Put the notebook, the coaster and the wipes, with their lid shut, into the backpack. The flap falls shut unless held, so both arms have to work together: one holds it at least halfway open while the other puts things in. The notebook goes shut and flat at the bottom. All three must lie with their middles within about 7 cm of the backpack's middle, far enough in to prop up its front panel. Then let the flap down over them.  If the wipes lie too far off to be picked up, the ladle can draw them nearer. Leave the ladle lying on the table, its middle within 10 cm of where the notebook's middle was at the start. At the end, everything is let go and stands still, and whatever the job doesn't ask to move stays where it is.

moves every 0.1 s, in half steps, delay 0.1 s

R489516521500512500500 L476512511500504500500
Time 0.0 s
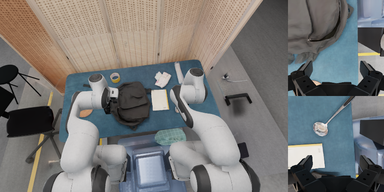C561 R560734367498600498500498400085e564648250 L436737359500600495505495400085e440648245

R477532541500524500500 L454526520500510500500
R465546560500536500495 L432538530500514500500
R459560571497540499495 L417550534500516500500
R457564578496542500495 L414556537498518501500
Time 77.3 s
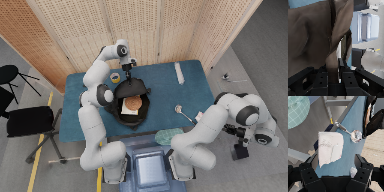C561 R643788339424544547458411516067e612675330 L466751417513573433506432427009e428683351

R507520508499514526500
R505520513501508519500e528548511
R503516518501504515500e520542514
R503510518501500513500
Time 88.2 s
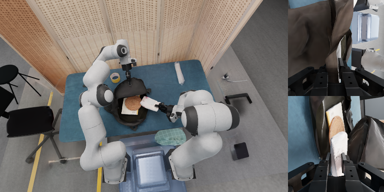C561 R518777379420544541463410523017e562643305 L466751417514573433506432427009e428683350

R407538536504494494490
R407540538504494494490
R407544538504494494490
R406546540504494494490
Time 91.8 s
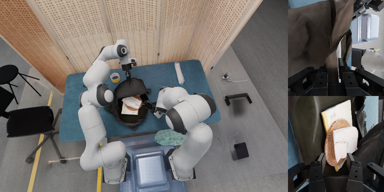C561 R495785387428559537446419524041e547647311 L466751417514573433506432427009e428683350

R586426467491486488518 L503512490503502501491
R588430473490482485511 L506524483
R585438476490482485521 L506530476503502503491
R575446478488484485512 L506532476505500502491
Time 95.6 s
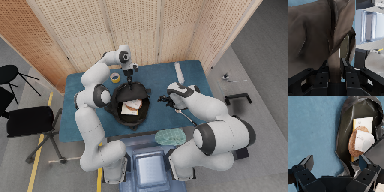C561 R531768381443581511419442511080e571641286 L468759411512575435507434425023e426675345

R587522458509466479500 L504476481539498507518
R585518459509464479494 L504468464550498509525
R584516457509464479500 L499462447554498512518
R582514458510464481493 L495468431557498515515
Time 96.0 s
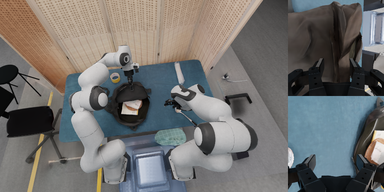C561 R545773376453588504412453496072e571641285 L470756410512585448508447415049e426665336

R582514458512464480500 L490478424557496515506
R582514458512464480494 L489488421560496516505
R581514460512464480500 L487492421560496516500
R581516460512464480493 L479500422556496517500
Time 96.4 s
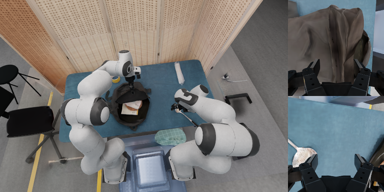C561 R558776370464593499409465480065e572641282 L473753401509596472510471405060e434648313

R582516462512464480500 L473506425552496519500
R583516464511464479494 L471514423545496517500
R583518466513464478500 L475520424540498515500
R582518469515462477494 L489524427538500511508
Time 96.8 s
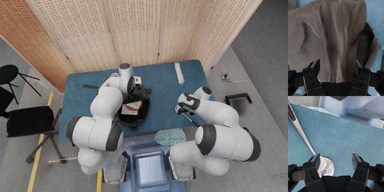C561 R571779364475597495410475463057e572641280 L470757389503600492513492401060e451642288

R583520470515462477500 L504524432537500507508
R581520471515462477493 L513522439536500505507
R581520471515462477500 L518522446536502504500
R581520471515462477494 L520518452532502500500
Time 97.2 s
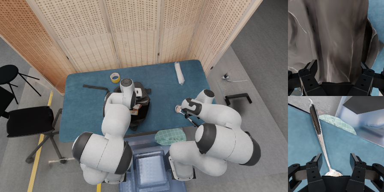C561 R583782360486599494415485449051e571641279 L469764378498600505514505401069e460643272

R579520472515462477500 L523514455528504500500
R553514482513472484500 L519486467518504497500
R526510494512482491500 L516458479509504496500
R506504504509490496500 L510422503502504495506
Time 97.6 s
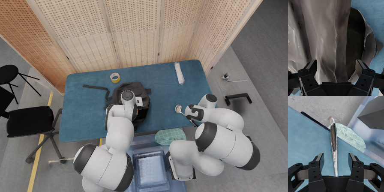C561 R596785354499600496424497435045e571641278 L468769368495599516514516402070e462646259

R497502510508492499500 L505400518495504493506
R497500510508494499500 L505392524493504492508
R497500510508494499500 L506396528491506493505
R498502505506496500500 L506408528492506495505
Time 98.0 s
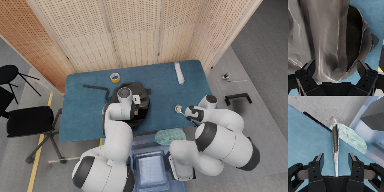C561 R597785354500600498426499433045e570641278 L465759368496599514516514402078e462649252

L509432524494506496500
L511442524494506496500
L512448521494506496500
L512448519492506497500e499494513
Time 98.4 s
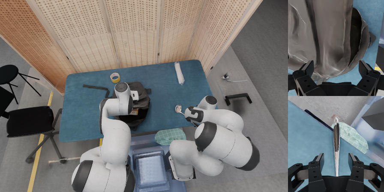C561 R597786355500600500427500432045e570641278 L464752369497599512516512402081e462650250

L510448522495506498500e499494513
L510450522495506498500
L510452520497506497500
L512452519497504497500
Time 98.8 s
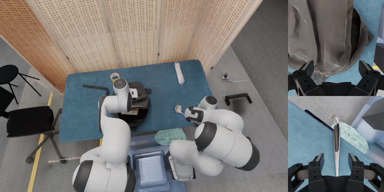C561 R597786354500600500427500432045e570641278 L463749370498600509516509402081e463650251

L510452520497504497500
L511456517497506499500
L513462517497506499500
L515468516
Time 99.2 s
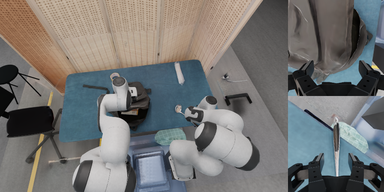C561 R597786355500600500426500432045e570641278 L462746370498600507516507402081e463650251

L515470516
L515472516
L515472516
L514474514
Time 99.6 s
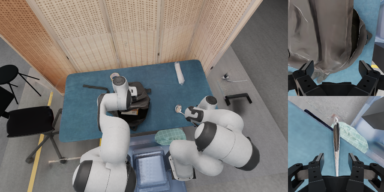C561 R597786355500600500426500432045e570641278 L462745371498600507515507401081e463649251

L512484510
L508496505
L507504502
L504506499
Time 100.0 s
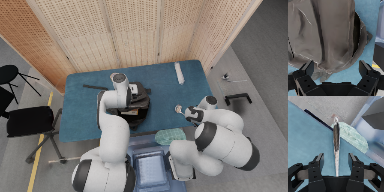C561 R597786355500600500426500432045e570641278 L463742373499600507514507401081e462649252

L503504497
hold
hold
hold
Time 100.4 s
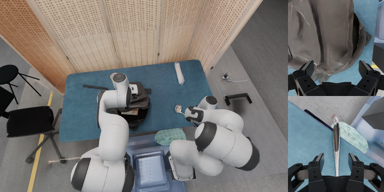C561 R597786355500600500426500432045e570641278 L464743372500600506513506401081e462648253

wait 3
R498526501
R498554501
R498580501497500499492
R500600496496500500492
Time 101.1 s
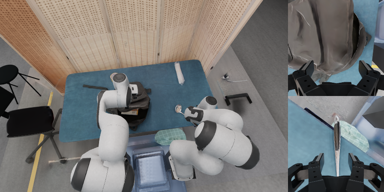C561 R596787355499600502426501432043e570641281 L464742372500600506513506401081e462648253

R506600493495500498494
R510594494494498496500 L497504499
R515572494493498494500 L497504499
R516552498495498493500 L499504498
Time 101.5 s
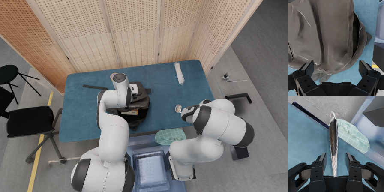C561 R595799354498600502426499433036e572642297 L464742372499600506513506401081e462649252

R517536504496498495500
R513528506
R513520506
R514516503
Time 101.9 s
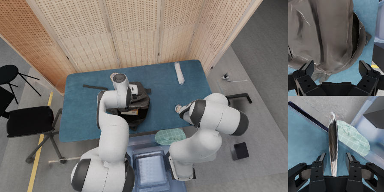C561 R595803354498600500426499432036e571644306 L464742372499600506513506401081e462649252

R515514501
R515512499
R515512499
R513512499
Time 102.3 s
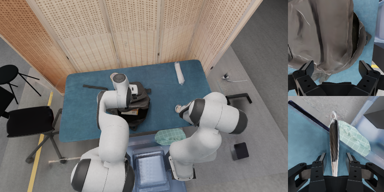C561 R595803355499600500427499432036e570644307 L464742372499600506513506401081e462649252

R508508499499500498488
R504506500499500498488
R502502499499500498480
R502502499499500498488
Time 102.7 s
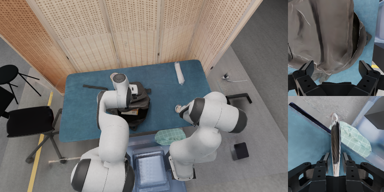C561 R596804355499600500426500432023e571644308 L464742372499600506513507401081e462649252

R501502497499500498478
R500496496497500499485
R500472496497500499485
R499450496497500499485
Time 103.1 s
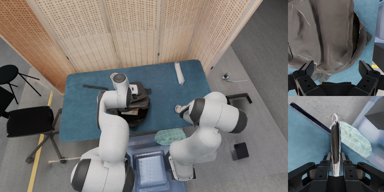C561 R597804355500600500427500432016e571644307 L464742372499600507513507401081e462649252

R487430499
R475414501501504504490
R460410509502504506490
R453410512503504503490
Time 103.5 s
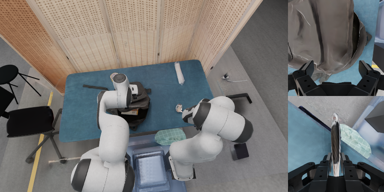C561 R597798356502600499428500431016e572642299 L464742372499600507513507401081e462649252

R445416513
R439422513
R454442503
R470460494
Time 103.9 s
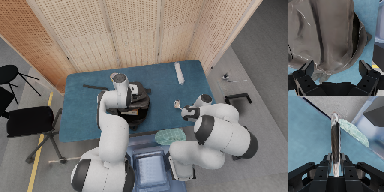C561 R591788360501600500428501431016e571641285 L464742372499600507513507401081e462649252

R482476487
R487484483
R488488485
R490490491
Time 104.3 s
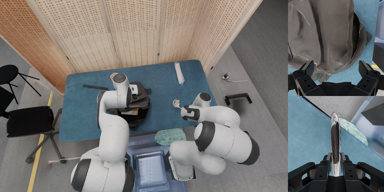C561 R589785359501600500427500432016e571641280 L464742372499600507513507401081e462649252

R492494495
R496496500
R500500500
hold
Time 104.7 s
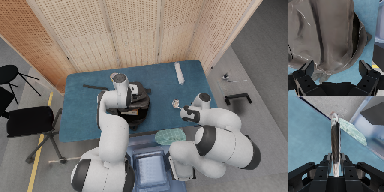C561 R588784358501600500427501432016e571641277 L464742372499600507513507401081e462649252

R504504500
R503504501
R503502501
hold
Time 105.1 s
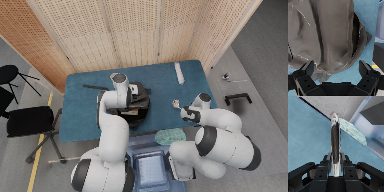C561 R588784358500600500427501432016e571641276 L464742372499600507513507401081e462649252

hold
R503502501
hold
R476504516498510501490
R451504529498520501490
R427504543498530501490
R413506553500536500490
R410506556500536500490
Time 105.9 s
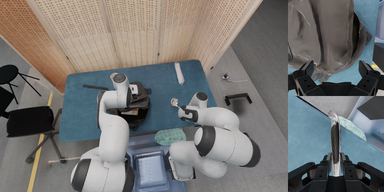C561 R582784361500600500421500439016e570641278 L464742372499600507513507401081e462649252

R413508557500538500490
R414510561500538500490
R415512563501536502490
R415516563501536502490
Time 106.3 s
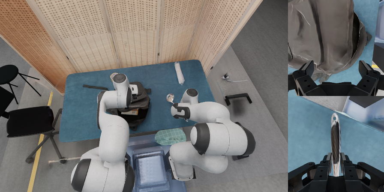C561 R569784367501600499412500453016e567640284 L464742372499600507513507401081e462649252

R413518563501534502490
R413520563503534501490
R411522564503532501490
R411524564503532501490
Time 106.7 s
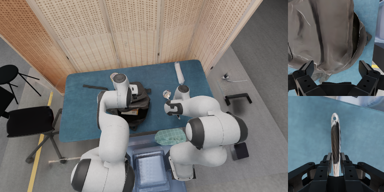C561 R557785374501600499406501466016e564641292 L464742372499600507513507401081e462649252

R409524565503530503490
R407524565503530503490
R407524565501530504490
R409528565501530504490
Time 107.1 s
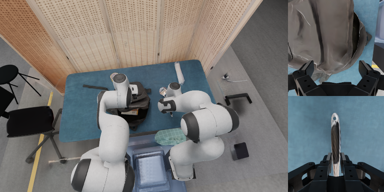C561 R545786381502600499402502479016e560642301 L464742372499600507513507401081e462649252

R410530562501530504490
R428548551501524504490
R443566541501520504490
R462580530501514504490
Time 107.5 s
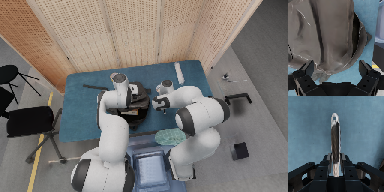C561 R534789387502600499400502490016e556645310 L464742372499600507513507401081e462649252

R476590522501510504490
R484578519501506504490
R487564518501506504490
R488540520504506505490
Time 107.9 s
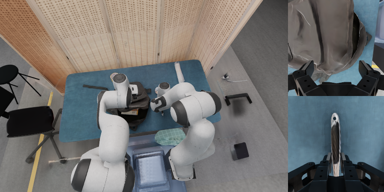C561 R531800388502600498400502493016e552649319 L464742372499600507513507401081e462649252

R488522520504506505490
R487510518504506505514e483510511
R489506515504506505505e483506506
R490504512504504505525
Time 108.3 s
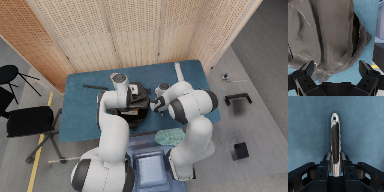C561 R531803389502600498400502494020e551651323 L464742372499600507513507401081e462649252

R492504512503500503516
R497478503503500503527
R502452493503500501518
R502424484501500502521
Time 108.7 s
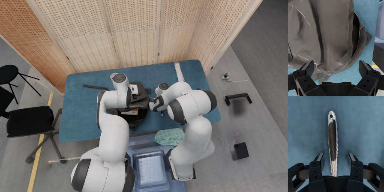C561 R530803390501600499400501495046e550650321 L464742372499600507513507401081e462649252

R505402473501500502512
R508390459498500501522
R511386451498500501514
R512386448497500499522
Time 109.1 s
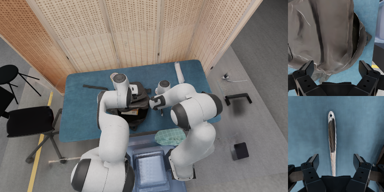C561 R529792390500600500400500495066e553646313 L464742372499600507513507401081e462649252

R513388446497500499516
R514420454499502498507
R513450461
R513476467
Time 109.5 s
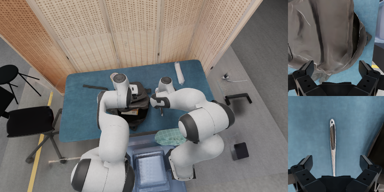C561 R529778387499600501400499494085e558642301 L464742372499600507513507401081e462649252

R513492472
R512498476496502495500
R511496479
R509494484
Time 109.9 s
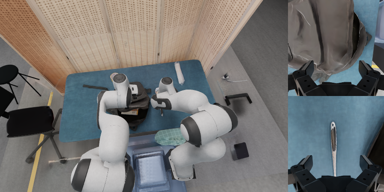C561 R530777385499600500400499495085e559641297 L464742372499600507513507401081e462649252

R504492488
R502492493
R501496497
hold
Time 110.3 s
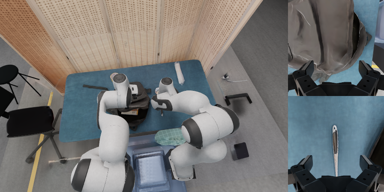C561 R531776383501600500400500495085e560641296 L464742372499600507513507401081e462649252

hold
hold
hold
hold
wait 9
